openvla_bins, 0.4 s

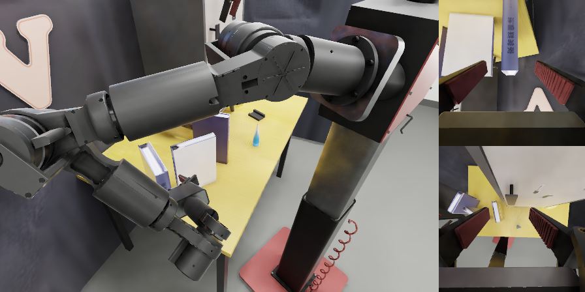R 29 -461 889, -31 61 73, 44 -59 68, 74. L -167 119 788, -45 -9 89, -85 35 -40, 86. Camera 855, 0 -75 -66

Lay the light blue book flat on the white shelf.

103 141 160 129 128 130 151 128 128 128 128 128 128 254
